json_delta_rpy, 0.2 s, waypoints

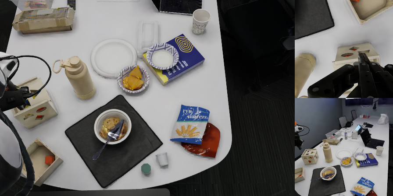R 392 217 277, -1 -3 -100, -33 94 -3, 0. Camera 12 -212 1087, 45 -1 -90, -2 -100 0

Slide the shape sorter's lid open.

{"arm": {"position": {"x": 35.8, "y": 22.2, "z": -24.1}, "rotation": {"roll": 0.6, "pitch": -0.4, "yaw": 4.3}}}
